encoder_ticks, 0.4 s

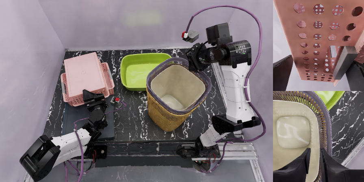R joints 13 93 133 -92 -12 -23, 292 -212 368, 54 34 -77, 63 -77 11, 19. L joints -40 55 4 51 -58 88, 260 297 172, 95 30 0, 1 -3 -100, 92. Camera -181 25 951, 51 1 -86, -1 -100 -2
2196,3104,3563,1000,1909,1781,19,1592,2674,2092,2628,1392,3053,92

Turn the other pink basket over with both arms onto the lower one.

2190,3060,3414,1095,1904,1762,18,1590,2730,2077,2715,1385,3077,92
